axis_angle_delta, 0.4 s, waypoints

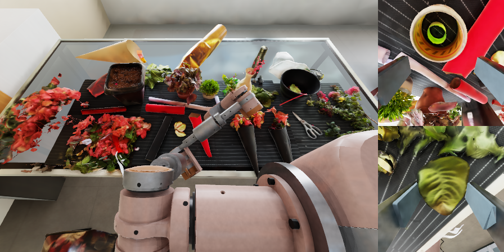R 265 -534 54, 0 0 -100, -81 -59 0, 55. L 439 221 100, 26 21 -94, -63 77 0, 78. Camera 8 320 757, 50 2 -87, 2 -100 -1

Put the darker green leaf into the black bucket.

right position: 3.6 1.5 6.7; rotation: -0.23 -0.13 0.96 9.7; gripper: 5.1
left position: 0.0 0.0 0.0; rotation: -0.21 -0.49 0.84 0.1; gripper: 7.7
